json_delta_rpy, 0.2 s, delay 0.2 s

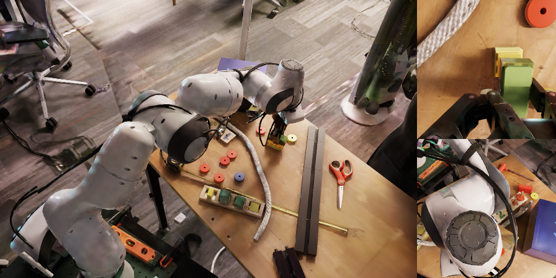R 718 -164 44, 0 -1 -100, 99 11 -1, 32. Camera -150 -483 1135, 51 37 -78, 59 -81 0

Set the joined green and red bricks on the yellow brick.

{"arm": {"position": {"x": -0.6, "y": 1.6, "z": -1.1}, "rotation": {"roll": 0.0, "pitch": 0.0, "yaw": 0.5}, "grip": 0.00}}
